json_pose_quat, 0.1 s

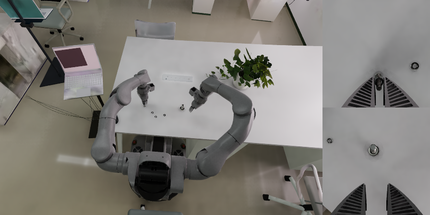R 533 -244 129, 11 9 -99, 65 -76 1, 43. L 600 149 47, 0 0 -100, -80 -60 0, 17. Camera -170 -23 1293, 51 2 -86, 8 -100 3
{"right": {"position": [0.533, -0.244, 0.129], "rotation": [0.021, -0.935, -0.347, -0.065], "gripper": 0.043}, "left": {"position": [0.600, 0.149, 0.047], "rotation": [0.001, 0.895, -0.446, 0.001], "gripper": 0.017}}

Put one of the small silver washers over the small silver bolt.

{"right": {"position": [0.534, -0.244, 0.129], "rotation": [0.021, -0.935, -0.347, -0.066]}, "left": {"position": [0.600, 0.150, 0.037], "rotation": [0.000, 0.895, -0.446, 0.001], "gripper": 0.013}}
